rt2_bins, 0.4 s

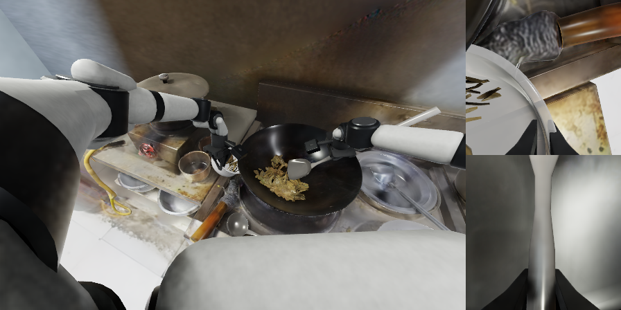R 496 -325 189, 18 -26 -95, 98 -6 21, 16. L 479 103 175, -34 3 -94, -69 67 27, 7. Base. Camera 65 55 678, 68 0 -73, -3 -100 -3

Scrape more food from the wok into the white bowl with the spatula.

0 123 133 118 139 129 121 255 128 128 128 128 128 128 255 128 128 128
